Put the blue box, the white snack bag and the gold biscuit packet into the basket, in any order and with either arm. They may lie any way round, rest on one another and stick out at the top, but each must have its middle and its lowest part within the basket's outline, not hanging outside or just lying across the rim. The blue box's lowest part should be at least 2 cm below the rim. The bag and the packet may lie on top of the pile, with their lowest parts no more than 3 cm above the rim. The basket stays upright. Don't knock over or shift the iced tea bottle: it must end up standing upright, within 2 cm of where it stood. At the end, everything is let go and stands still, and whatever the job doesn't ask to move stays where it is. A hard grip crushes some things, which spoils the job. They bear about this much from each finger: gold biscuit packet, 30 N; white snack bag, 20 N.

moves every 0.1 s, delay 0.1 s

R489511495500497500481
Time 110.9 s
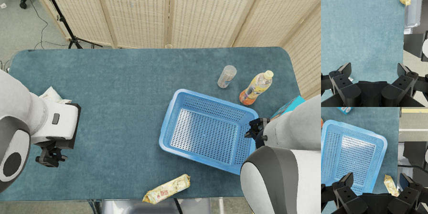C568 R563641273500600500497500400085e557556155 L439639280500600500496500400085e431557162

R478522491500494500481
R465536485500492500485
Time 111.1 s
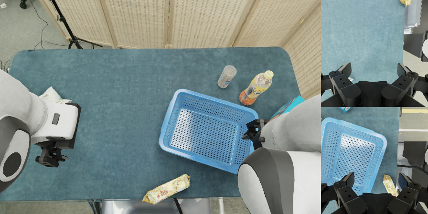C568 R562642272500600500498500400082e557556155 L439639280500600500496500400085e431557162

R462540484501491500494
R459542483501491500500
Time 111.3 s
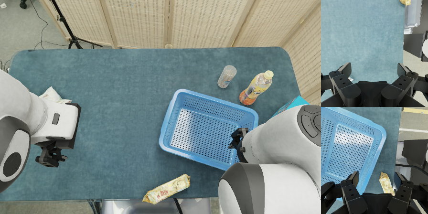C568 R553652268500600499507499400066e558556153 L439639280500600500496500400085e431557162

R460541483501491500500
R460541483500490500500
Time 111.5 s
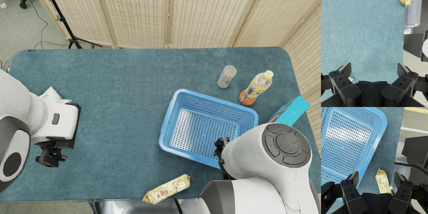C568 R546659266500600500512500401066e560557153 L439639280500600500496500400085e431557162

R459541485500490500500
R458542485500491500500
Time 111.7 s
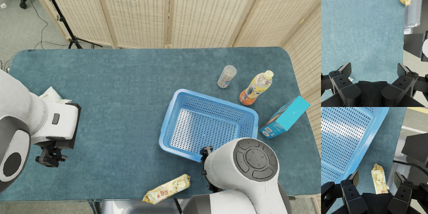C568 R536669260500600500522500402066e561555156 L439639280500600500496500400085e431557162

R459542485500491501500
R462540485500491501500
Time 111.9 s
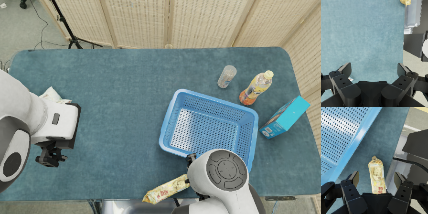C568 R529676258501600500528500404066e561553161 L439639280500600500496500400085e431557162

R464537487500491500500
R471528490500494500500
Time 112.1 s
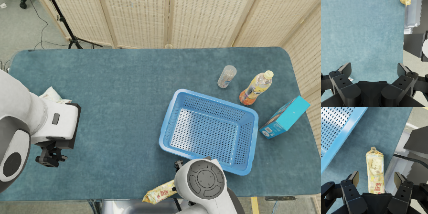C568 R519686253500600500536500407066e559550172 L439639280500600500496500400085e431557162

R477521492500496500500
R490509497
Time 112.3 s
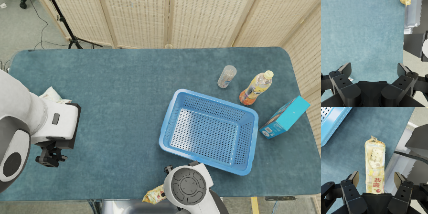C568 R514692251500600500540499408066e556549179 L439639280500600500496500400085e431557162

R496503499
hold
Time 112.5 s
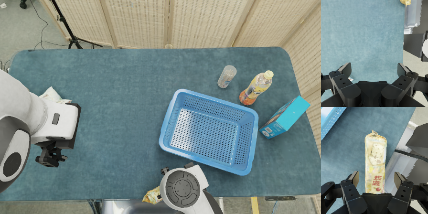C568 R512694250501600500541499409066e554548182 L439639280500600500496500400085e431557162

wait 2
R496511500
R491523498500502500500
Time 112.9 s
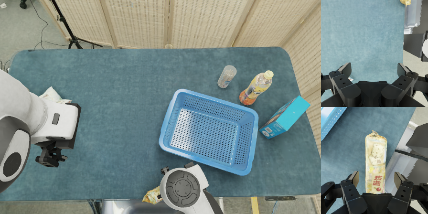C568 R512694250500600500541500409066e554548183 L439639280500600500496500400085e431557162

R492532498
R496530501
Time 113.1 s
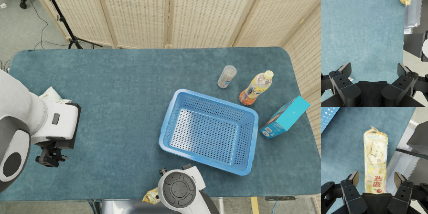C568 R510699250500600499540499408066e551549190 L439639280500600500496500400085e431557162

R500523503
R499520501
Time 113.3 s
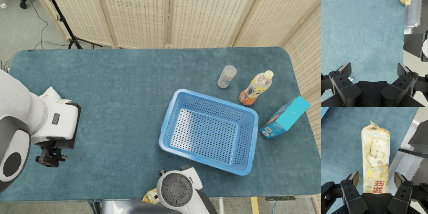C568 R510705250500600499540499408066e547549199 L439639280500600500496500400085e431557162

R498516500
R498512500
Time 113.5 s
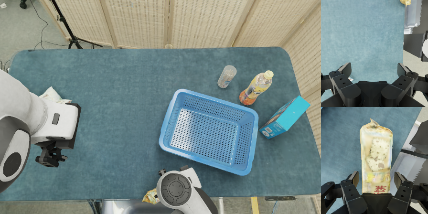C568 R510708250501600500540499408066e546550204 L439639280500600500496500400085e431557162

R499506501
R499502501
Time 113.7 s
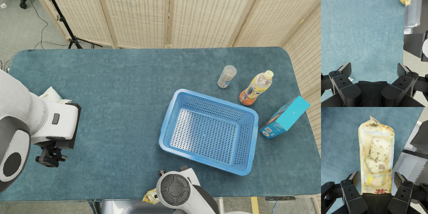C568 R510710250501600500540499408066e546551209 L439639280500600500496500400085e431557162

hold
hold
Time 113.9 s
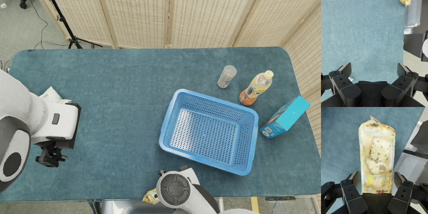C568 R510711250501600500540500408066e546552210 L439639280500600500496500400085e431557162

hold
hold
R500501499500500501474
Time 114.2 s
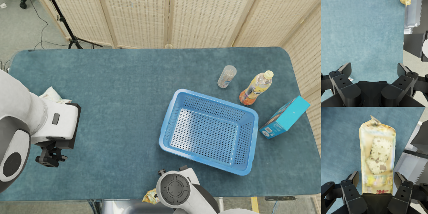C568 R510711250500600500540500408066e546552210 L439639280500600500496500400085e431557162

R500502499500500501474
R499502499500500500477
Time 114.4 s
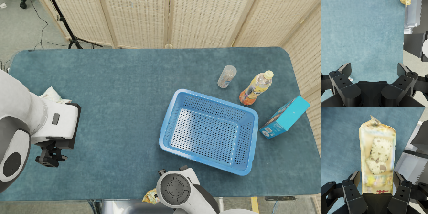C568 R510711250500600500539500408063e546552210 L439639280500600500496500400085e431557162

R499501500500500500486
R500500501500500500495
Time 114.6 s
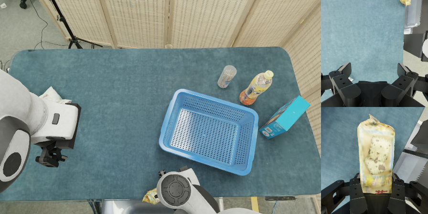C568 R510711250500600500540500408042e546552210 L439639280500600500496500400085e431557162

hold
R500494500
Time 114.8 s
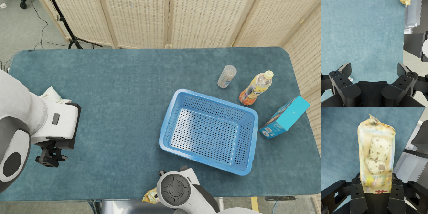C568 R510711250500600500540500408040e545552210 L439639280500600500496500400085e431557162

R500488500
R500474500
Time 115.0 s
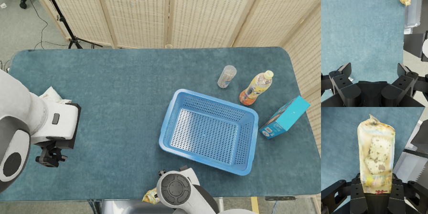C568 R510710250500600499539500408040e546551208 L439639280500600500496500400085e431557162

R501464499
R500469498
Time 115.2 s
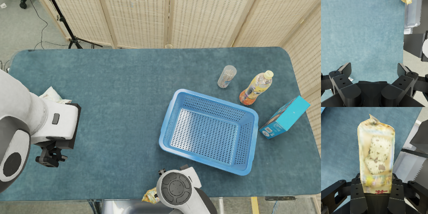C568 R510707250500600500539500408040e546550202 L439639280500600500496500400085e431557162

R501480499
R502496500
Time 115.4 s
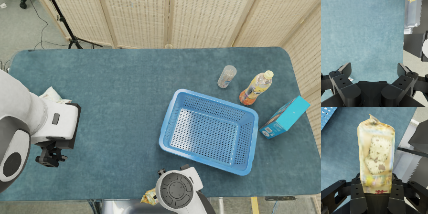C568 R509698250500600500540500408040e549549188 L439639280500600500496500400085e431557162

hold
hold
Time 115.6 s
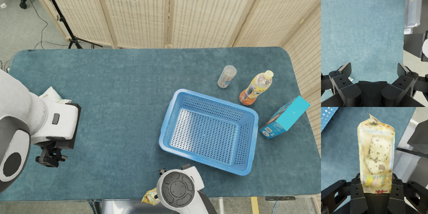C568 R510698250500600500540500408040e550549187 L439639280500600500496500400085e431557162

hold
R503481503500497500500
R505463506500494500500
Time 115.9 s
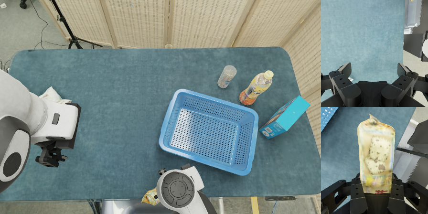C568 R510697250500600500541500409040e551549185 L439639280500600500496500400085e431557162

R517448518500492500500
R526449527500490500500
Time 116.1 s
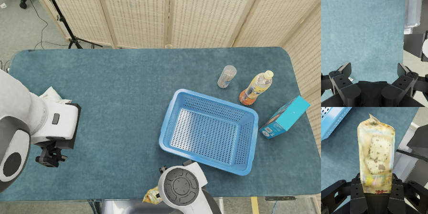C568 R511688252500600500545500411040e555549176 L439639280500600500496500400085e431557162

R539463540499490500500
R542472546499490500500
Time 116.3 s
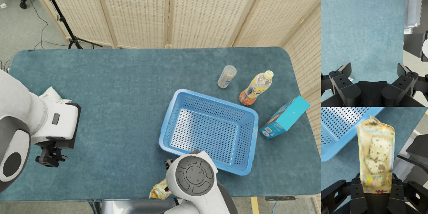C568 R517678259500600501552501415040e558551169 L439639280500600500496500400085e431557162

R544484548499490500500
R544490549500490499500
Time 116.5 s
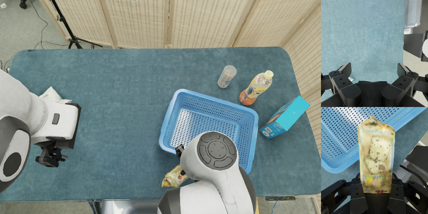C568 R524674266500600500557501418040e558550170 L439639280500600500496500400085e431557162

R544497549500490499500
R543500549500490500500
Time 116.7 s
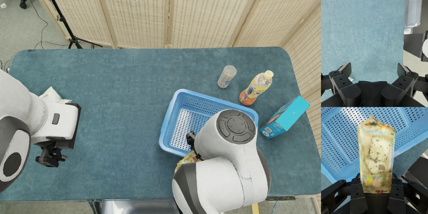C568 R536671279500600500564500423040e558549179 L439639280500600500496500400085e431557162

R539506544499490500500
R536509541500491500500
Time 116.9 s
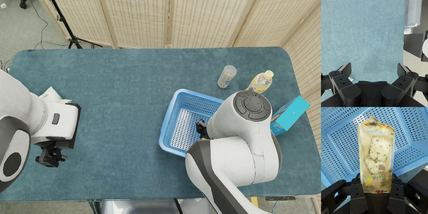C568 R545672289500600500570500428040e558548188 L439639280500600500496500400085e431557162

R527513532500493500500
R522514526500495500500
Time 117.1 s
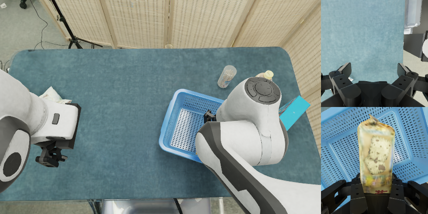C568 R552674297500600500574500433040e558548197 L439639280500600500496500400085e431557162

R514523516500496499500
R509531511500496499500
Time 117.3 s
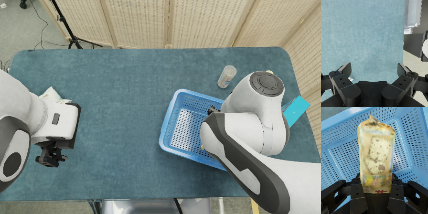C568 R555678301500600500576500435040e559549204 L439639280500600500496500400085e431557162

R504541503
R502544502
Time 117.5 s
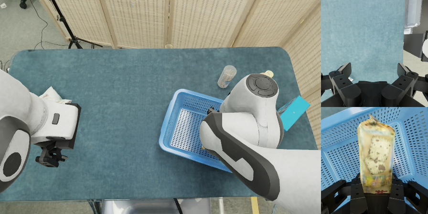C568 R557685303500600499578499437040e558551210 L439639280500600500496500400085e431557162

R501540501
R501536501
